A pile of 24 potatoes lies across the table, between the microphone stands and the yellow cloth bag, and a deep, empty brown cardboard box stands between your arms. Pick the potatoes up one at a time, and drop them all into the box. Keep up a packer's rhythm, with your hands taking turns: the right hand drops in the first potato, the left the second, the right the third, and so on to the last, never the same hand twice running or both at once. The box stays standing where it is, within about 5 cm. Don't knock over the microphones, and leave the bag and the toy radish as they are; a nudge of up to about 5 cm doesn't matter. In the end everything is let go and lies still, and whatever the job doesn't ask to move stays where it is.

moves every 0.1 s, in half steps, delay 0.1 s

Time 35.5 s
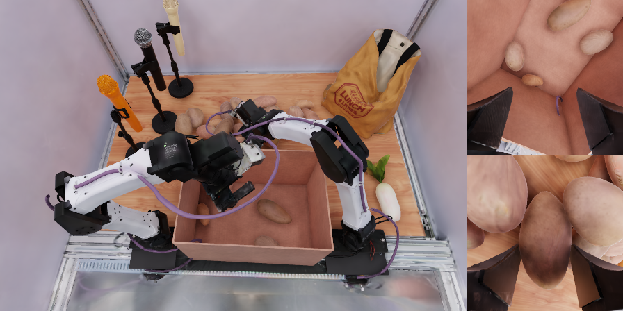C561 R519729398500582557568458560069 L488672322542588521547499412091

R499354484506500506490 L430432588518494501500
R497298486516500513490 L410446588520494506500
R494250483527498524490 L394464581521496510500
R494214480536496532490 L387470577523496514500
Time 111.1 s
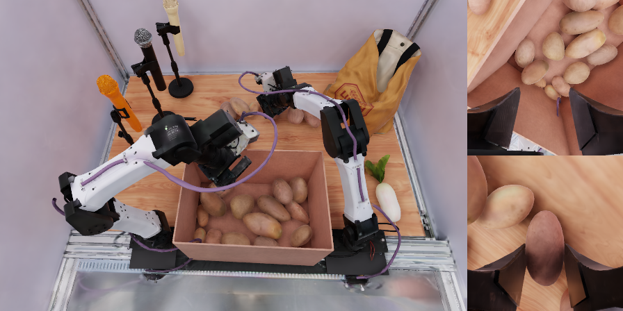C561 R524733428460579547576500565051 L486669331537590525563496422069

R498358445503498500490 L469436574486470480500
R493306419507496501490 L471448584486472477500
R483266398517492506490 L479472595486474475500
R475260380521488507490 L488486600487476470500
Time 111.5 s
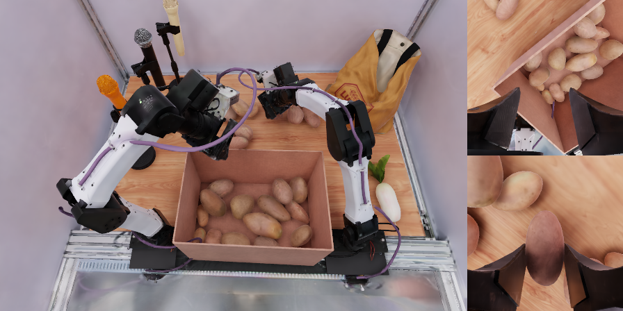C561 R525722421462581545576499565051 L481658345540586530577486438069

R480288362516486504490 L502506603490478468500
R488322353508486500490 L518516610494478463500
R494350344500486494490 L530530614497476460500
R498358340496484493490 L536546614496472459500
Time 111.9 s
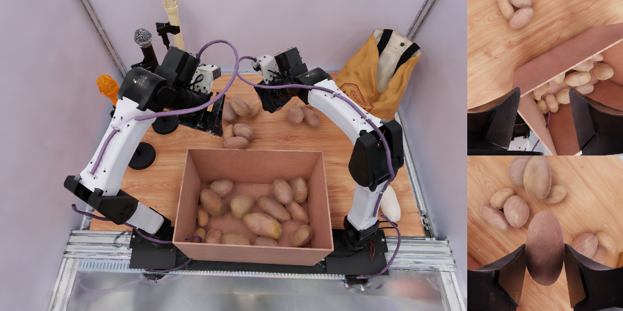C561 R520688403455574550570495571051 L477659360544584532585474454069

R498354335494484492490 L539558617493468459500
R498338335496484493490 L537558619496466459500
R503348320494484492490 L532556621496464459500
R509368306489484489490 L526556621497464460500
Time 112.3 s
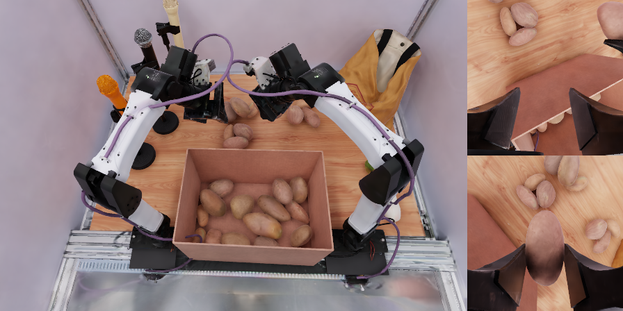C561 R515665378452577542560494580051 L480671377549580536587459473069

R519418288482486485490 L518554624497464460500
R522456279477486480490 L509554624497466463500
R536518285476490476490 L499552623496468465500
R544554299477492475490 L492548622496468467500
